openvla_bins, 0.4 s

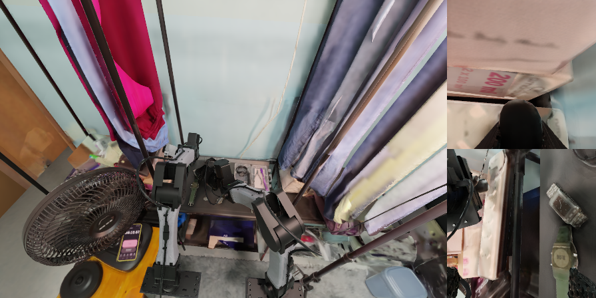R -101 126 884, -65 -9 75, 56 61 56, 76. L -271 40 988, -71 7 70, 18 -94 29, 22. Camera 843, 4 -69 -72

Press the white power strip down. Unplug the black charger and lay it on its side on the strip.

159 129 110 125 142 115 207 129 129 129 153 128 121 0
